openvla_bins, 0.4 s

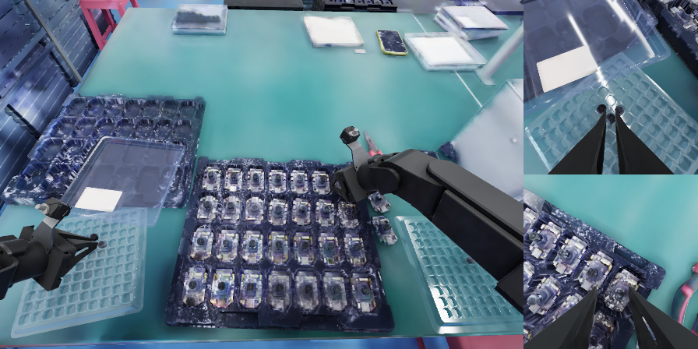R 185 16 573, -29 13 95, 86 -39 32, 46. L -341 138 486, 27 3 96, 86 43 -26, 12. Camera 518, 3 -55 -83

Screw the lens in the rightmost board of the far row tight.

131 129 130 128 128 129 107 128 128 128 128 128 128 17
